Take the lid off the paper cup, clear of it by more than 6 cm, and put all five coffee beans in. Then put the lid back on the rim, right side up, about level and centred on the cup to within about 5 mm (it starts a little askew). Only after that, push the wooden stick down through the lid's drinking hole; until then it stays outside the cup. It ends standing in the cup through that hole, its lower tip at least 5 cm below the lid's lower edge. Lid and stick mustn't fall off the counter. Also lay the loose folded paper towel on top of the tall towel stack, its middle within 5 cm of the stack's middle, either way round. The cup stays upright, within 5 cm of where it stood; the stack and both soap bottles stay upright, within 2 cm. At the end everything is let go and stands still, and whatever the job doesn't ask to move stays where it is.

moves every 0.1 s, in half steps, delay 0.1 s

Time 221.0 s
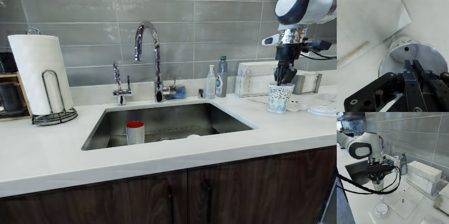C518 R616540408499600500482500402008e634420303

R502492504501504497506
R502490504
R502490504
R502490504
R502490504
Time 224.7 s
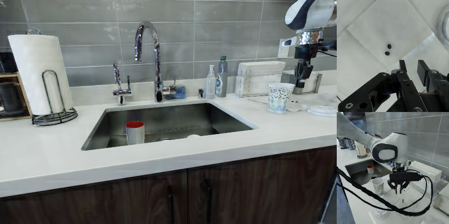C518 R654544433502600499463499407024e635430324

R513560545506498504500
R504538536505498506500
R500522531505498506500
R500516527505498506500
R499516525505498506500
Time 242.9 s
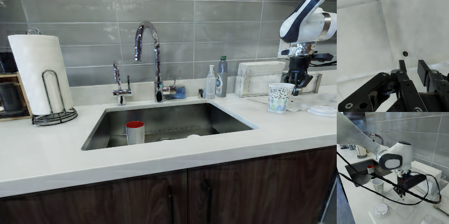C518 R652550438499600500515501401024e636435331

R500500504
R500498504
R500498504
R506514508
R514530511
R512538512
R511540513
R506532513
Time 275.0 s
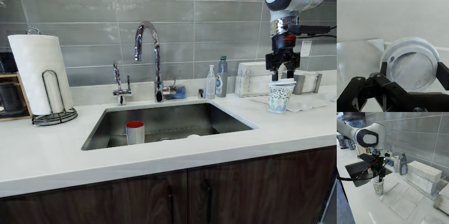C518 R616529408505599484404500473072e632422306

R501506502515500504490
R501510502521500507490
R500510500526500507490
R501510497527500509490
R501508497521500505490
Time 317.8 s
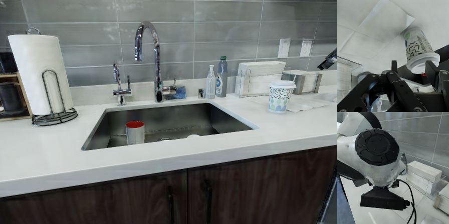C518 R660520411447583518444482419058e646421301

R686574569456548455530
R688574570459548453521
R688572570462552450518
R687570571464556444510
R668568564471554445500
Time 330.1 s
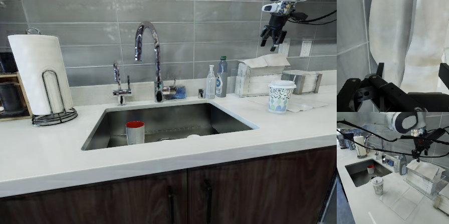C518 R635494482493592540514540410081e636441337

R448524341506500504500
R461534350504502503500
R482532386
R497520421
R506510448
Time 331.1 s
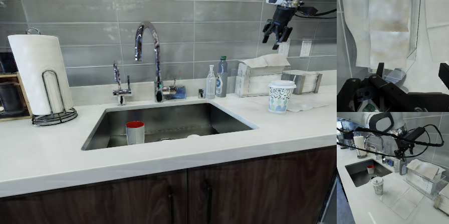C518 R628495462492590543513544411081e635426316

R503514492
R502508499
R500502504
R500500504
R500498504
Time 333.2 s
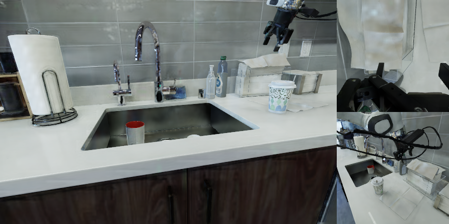C518 R629497461492590542513543411081e635425316

hold
hold
hold
hold
hold
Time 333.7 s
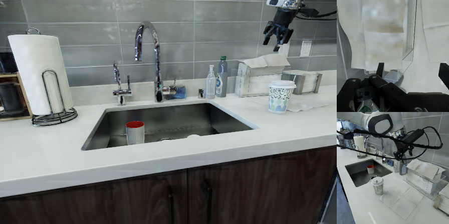C518 R629497462492590542513543411081e635425316

hold
hold
hold
hold
hold
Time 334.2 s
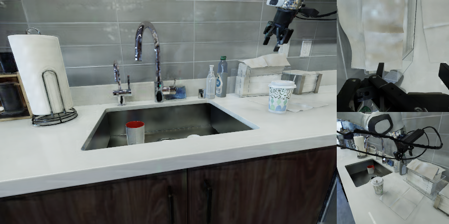C518 R629497462492590542513543411081e635425316

done
